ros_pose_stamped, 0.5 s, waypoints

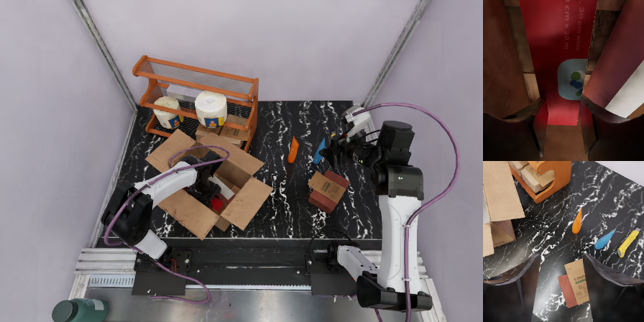R 263 -238 352, 75 52 -42, 57 -82 1, 49. L 210 139 56, 4 4 -100, 84 -54 2, 36. Camera -159 2 975, 51 3 -86, 1 -100 -2
right_pose: {position: {x: 0.2632, y: -0.2380, z: 0.3524}, orientation: {x: -0.804, y: -0.254, z: -0.514, w: 0.158}}
right_gripper: {position: 0.0490}
left_pose: {position: {x: 0.2105, y: 0.1389, z: 0.0560}, orientation: {x: -0.877, y: -0.479, z: -0.029, w: 0.007}}
left_gripper: {position: 0.0357}

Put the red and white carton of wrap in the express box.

right_pose: {position: {x: 0.2632, y: -0.2380, z: 0.3526}, orientation: {x: -0.804, y: -0.254, z: -0.515, w: 0.158}}
left_pose: {position: {x: 0.2127, y: 0.1378, z: 0.0444}, orientation: {x: -0.879, y: -0.476, z: -0.022, w: -0.015}}
left_gripper: {position: 0.0000}
